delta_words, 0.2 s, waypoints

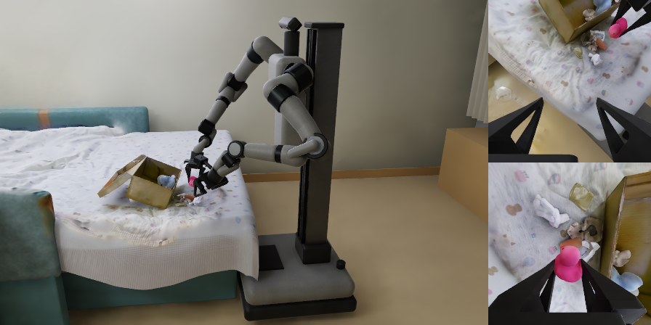R -228 745 1794, -15 96 -22, -99 -14 6, 39. L -155 681 1540, -47 79 39, 64 0 77, 89. Base. Camera 1047, 0 34 94, 100 0 0

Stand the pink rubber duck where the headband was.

R left 6 down 1 away 14 tipnear 11 cw 7 tipleft 2 close 4 L right 0 tipaway 0
